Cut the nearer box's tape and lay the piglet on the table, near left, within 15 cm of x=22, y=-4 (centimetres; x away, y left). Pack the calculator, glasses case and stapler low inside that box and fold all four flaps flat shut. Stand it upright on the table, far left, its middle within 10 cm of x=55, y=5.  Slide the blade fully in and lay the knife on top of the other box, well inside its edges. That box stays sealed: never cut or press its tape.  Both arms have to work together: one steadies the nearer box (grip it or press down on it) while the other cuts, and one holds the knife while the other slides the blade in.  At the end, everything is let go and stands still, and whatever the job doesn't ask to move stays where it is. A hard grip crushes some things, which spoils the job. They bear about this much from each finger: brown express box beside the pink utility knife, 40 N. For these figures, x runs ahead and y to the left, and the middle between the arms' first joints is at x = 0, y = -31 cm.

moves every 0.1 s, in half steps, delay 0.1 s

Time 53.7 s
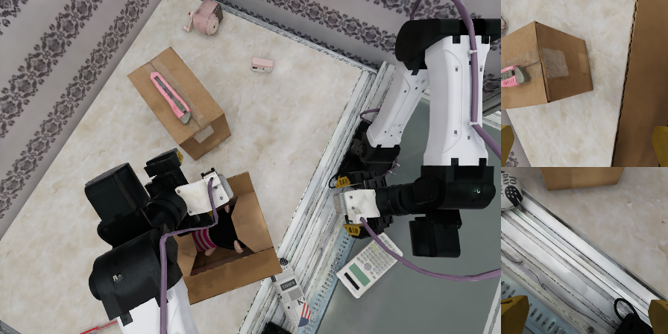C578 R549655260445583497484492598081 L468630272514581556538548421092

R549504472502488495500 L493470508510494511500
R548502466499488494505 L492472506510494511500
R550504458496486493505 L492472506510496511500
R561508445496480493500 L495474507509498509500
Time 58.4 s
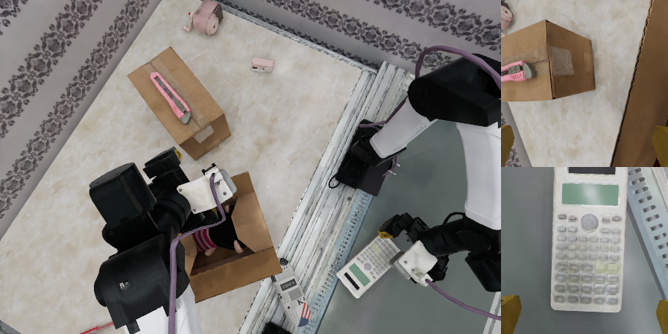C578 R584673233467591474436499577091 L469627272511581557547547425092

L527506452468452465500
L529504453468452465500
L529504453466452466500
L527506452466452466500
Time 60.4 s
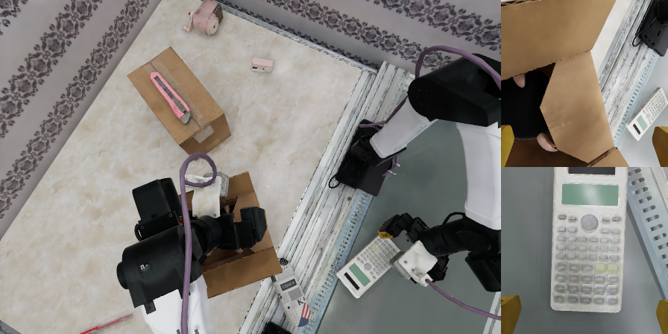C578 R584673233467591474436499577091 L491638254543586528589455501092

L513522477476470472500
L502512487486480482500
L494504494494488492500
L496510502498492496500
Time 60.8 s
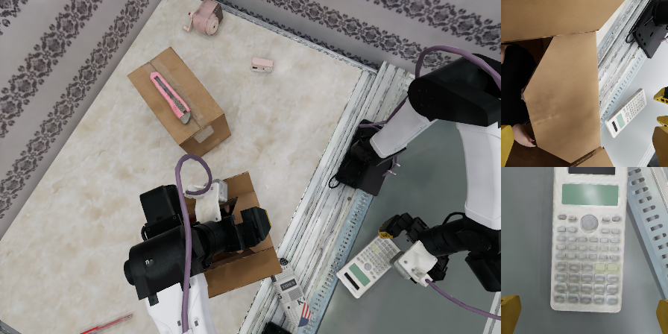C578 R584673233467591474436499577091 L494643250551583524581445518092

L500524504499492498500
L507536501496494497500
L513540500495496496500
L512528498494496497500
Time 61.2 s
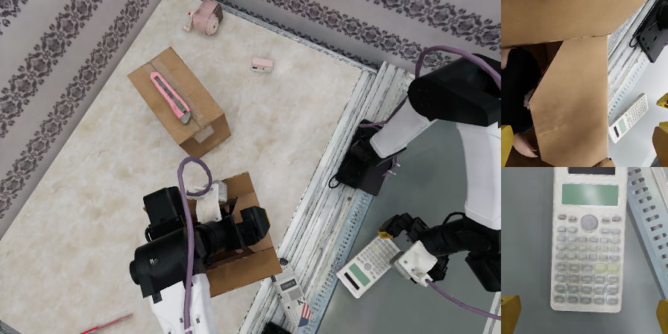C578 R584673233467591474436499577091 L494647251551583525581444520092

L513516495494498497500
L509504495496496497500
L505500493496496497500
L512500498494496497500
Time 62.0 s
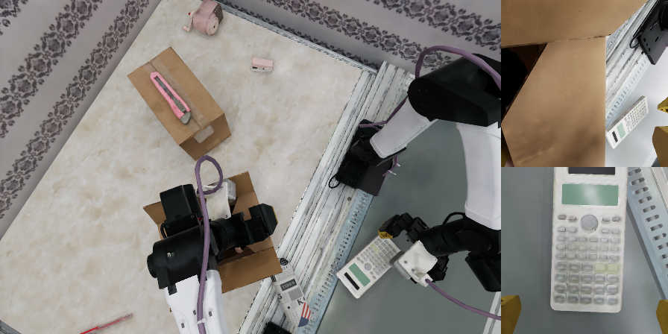C578 R584673233467591474436499577091 L499650252551582525580444521092

L520500491492496497500
L514486488491496496500
L513474486489498497500
L516460492492498497500
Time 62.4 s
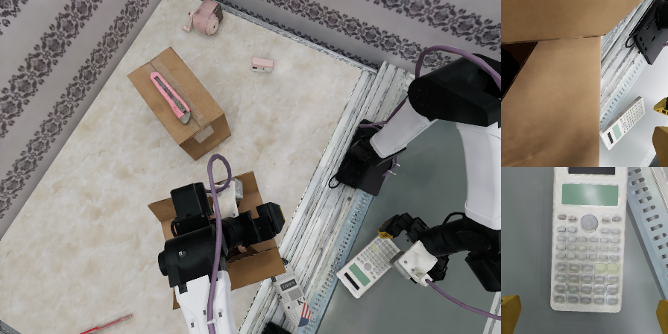C578 R584673233467591474436499577091 L502650252551582525580444522092

L520446494492498497500
L524446494489496497500
L528452492487496498500
L530458493486496496500
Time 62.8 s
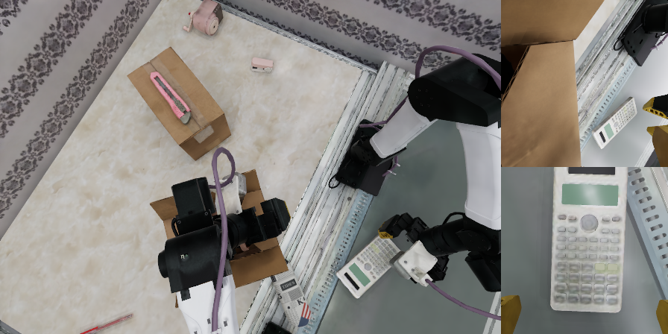C578 R584673233467591474436499577091 L503643254551582526580444520092

L530462493486496496500
L530468498487494498500
L530474502487494498500
L536486508488494499500
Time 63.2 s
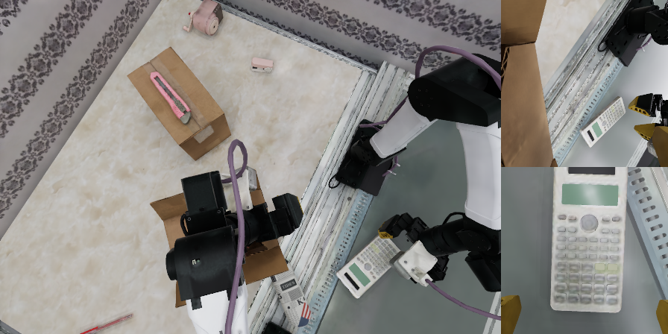C578 R584673233467591474436499577091 L509635256551581528580443519092

L538496512488494499500
L539512513487494500500
L535520515489494501500
L525524516490496503500
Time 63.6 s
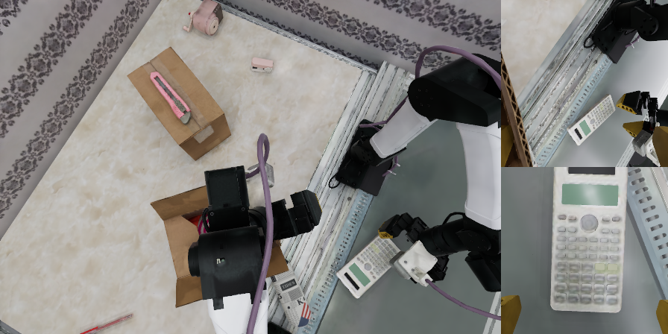C578 R584673233467591474436499577091 L517633257553581526579442520092

L516528514491496505500
L504530503487496505500
L496532493484498504500
L483508484484498504500
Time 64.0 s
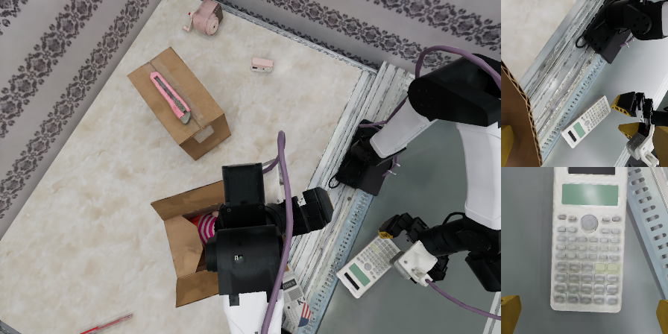C578 R584673233467591474436499577091 L521633258553580526579442519092

L473486478481498503500
L467472488487498505500
L462470500493496504500
L470498498488496502500
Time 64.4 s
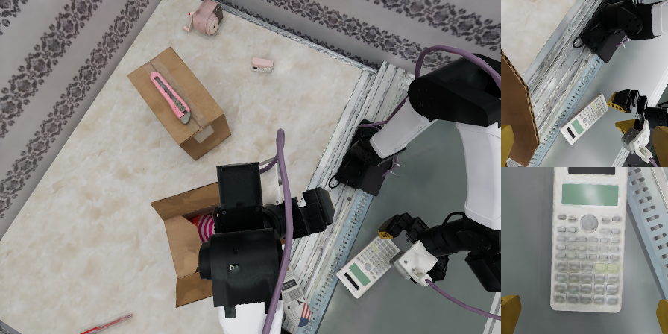C578 R584673233467591474436499577091 L520627257553580528579442518092

L479520495483498502500
L486528494480498501500
L487524498483498502500
L487522498485498501500
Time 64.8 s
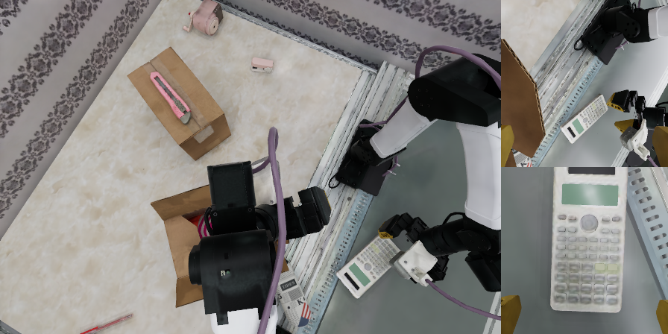C578 R584673233467591474436499577091 L518625257552580528579442518092

L487520500488498502500
L487520498488498502500
L489512497492498502500
L494504497
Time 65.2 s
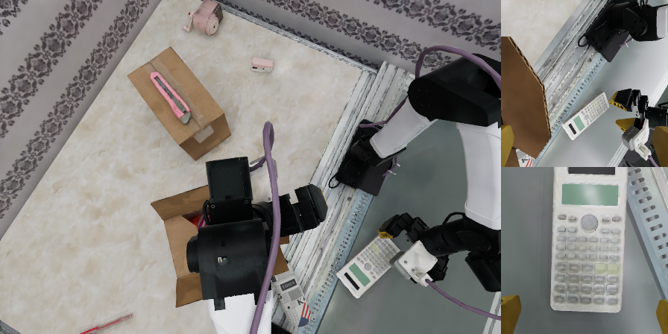C578 R584673233467591474436499577091 L517627257553582524579443522092

L496500497
hold
hold
hold
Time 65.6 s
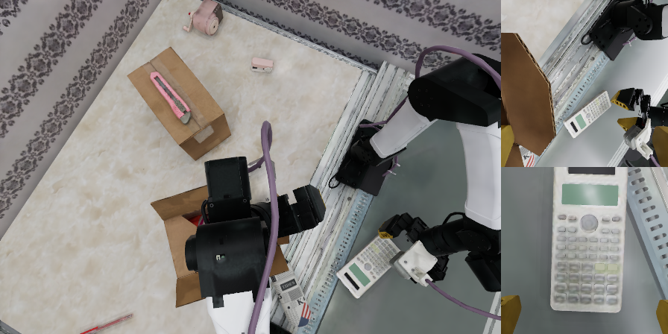C578 R584673233467591474436499577091 L516628257552582523579444523092

hold
L473510492498498517500
L448520482495498534500
L427528473493496547500
L415528468492496554500
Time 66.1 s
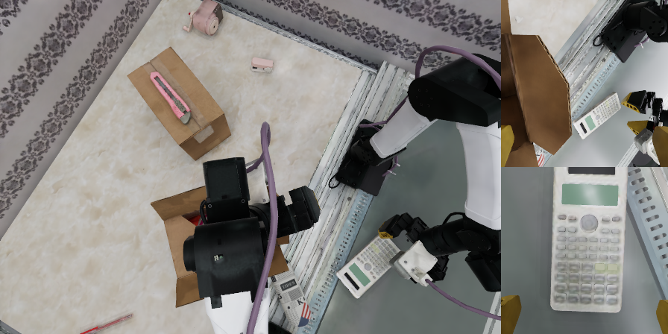C578 R584673233467591474436499577091 L512630256544587522584451524092

L412526463490496557500
L410524457488494558500
L409520453486494559500
L407514452487494561500
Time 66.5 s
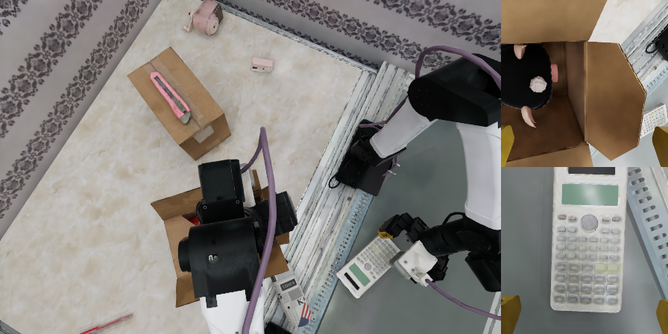C578 R584673233467591474436499577091 L501634254523596519592473527092

L405506453487496561500
L405502453487496561500
L403498454484494560500
L404496456483494561500
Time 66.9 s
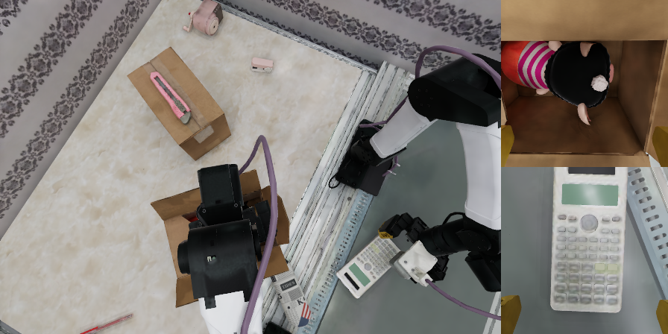C578 R584673233467591474436499577091 L487638249493599510595504530092

L406492459483494561500
L411492459482494559500
L415494463482492559500
L416496470482490559500
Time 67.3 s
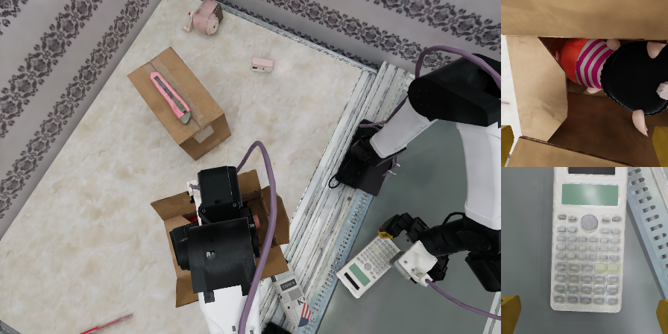C578 R584673233467591474436499577091 L476639245470596502591528530092

L433508476483492554500
L449520484484492547500
L469520494490494532500
L482514505499498519500
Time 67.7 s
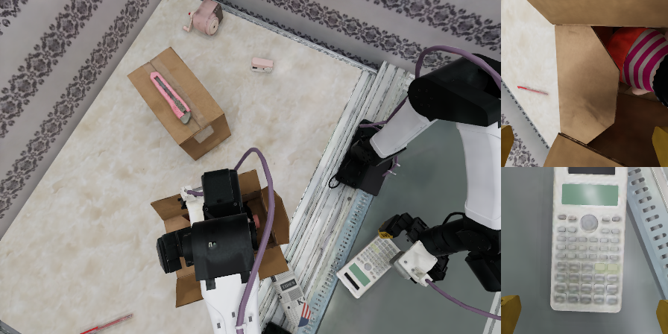C578 R584673233467591474436499577091 L466640240449585490581552527092

L486520512505498513500
L486530512506500511500
L482540505503500510500
L479542502503500510500
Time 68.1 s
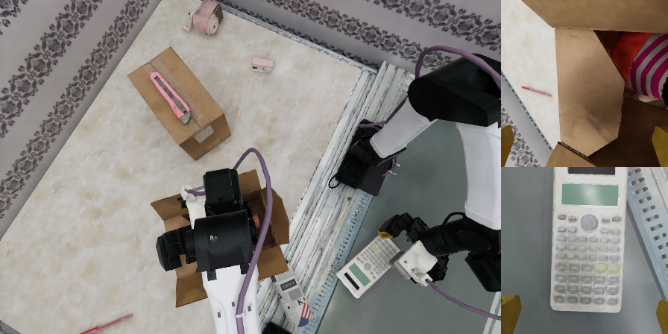C578 R584673233467591474436499577091 L464644240446584489580554526092

L480530497503500510500
L481518494503498510500
L485502497505498509500
L487496498505500509500
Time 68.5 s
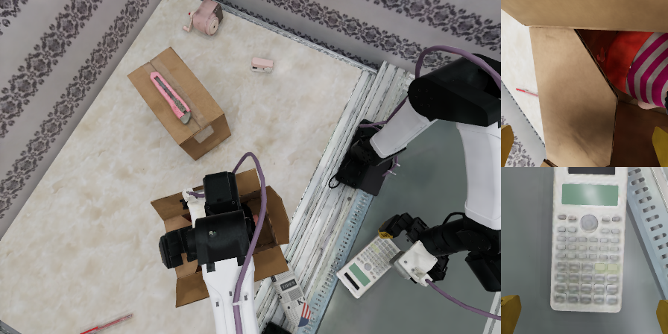C578 R584673233467591474436499577091 L463650239447584488580555525092

L480494497505500509500
L472496494505502509500
L463496490505500509500
L459494487505500509500
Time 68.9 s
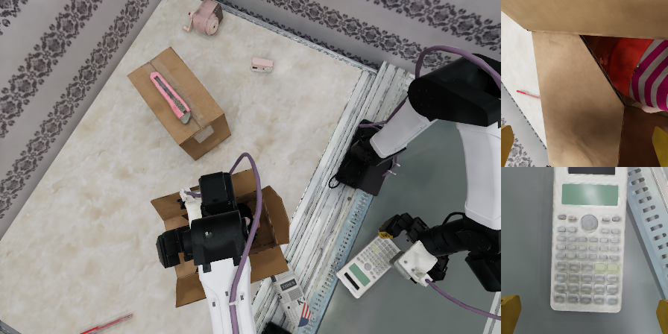C578 R584673233467591474436499577091 L461650239447584488580555525092

L466490486505500509500
L474488484505500509500
L483474484503500510500
L489458483503500510500
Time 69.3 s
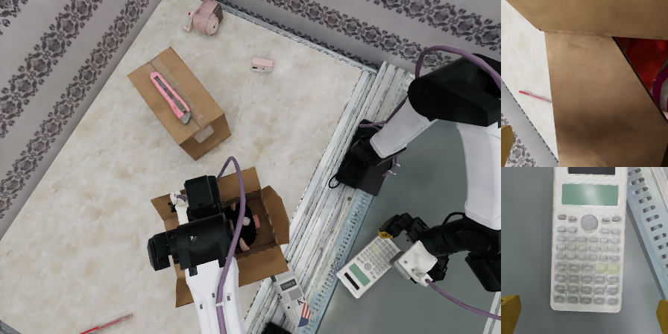C578 R584673233467591474436499577091 L457652238447584486580555524092

L485444485503500510500
L483430484505500509500
L475426482505500509500
L474430476502500508500
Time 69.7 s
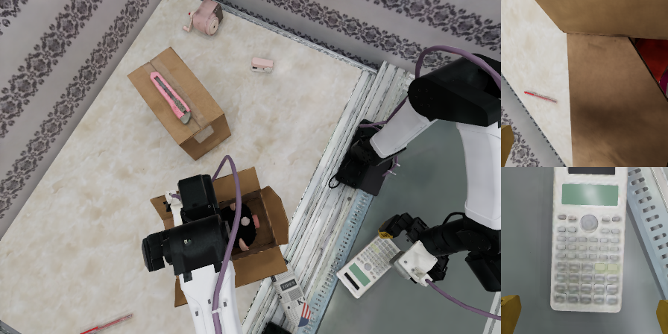C578 R584673233467591474436499577091 L455647238447584488580555524092

L471434475502500508500
L469434476502500508500
L467438477502500508500
L465442478502500508500
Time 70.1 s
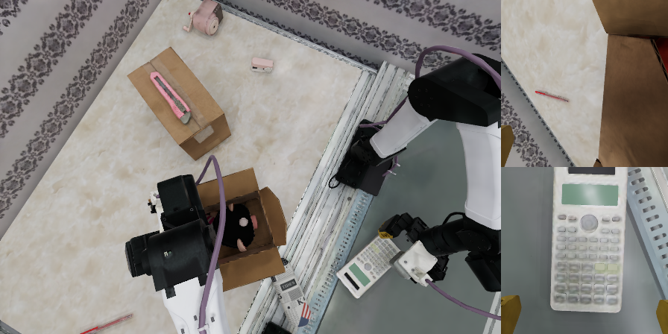C578 R584673233467591474436499577091 L451640237446583489580555525092

L460456480502502508500
L456468480504502507500
L454482481504502507500
L451486485506500508500
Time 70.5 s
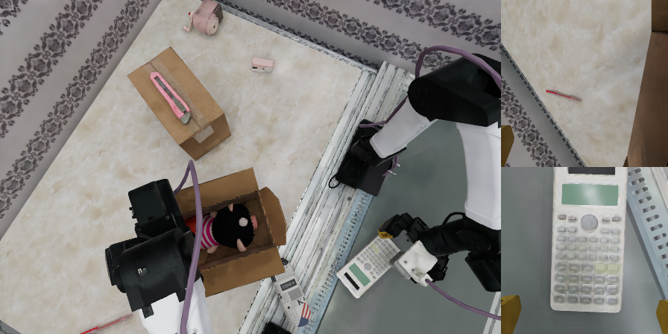C578 R584673233467591474436499577091 L444636234446583488580555524092

L460492489508500507500
L468496490508498507500
L485498488506498506500
L498496488503498505500
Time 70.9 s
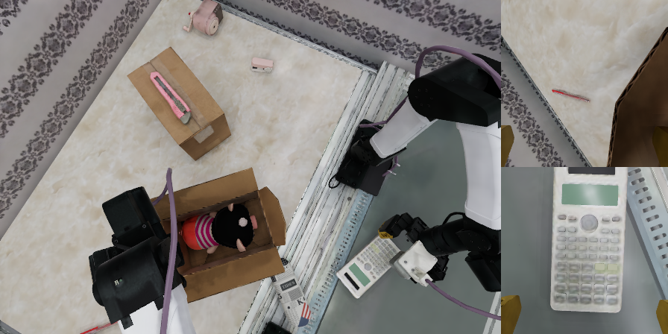C578 R584673233467591474436499577091 L438637232446583486579556525092

L514476488504496503500
L524454490504494503500
L537442501513486502500
L546444510522478502500
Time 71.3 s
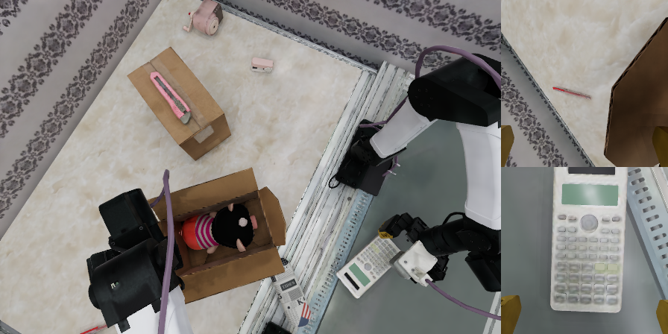C578 R584673233467591474436499577091 L438636231446583485579556525092

L555482518525470496500
L558516519527462490500
L557534518529456487500
L558540519531452486500
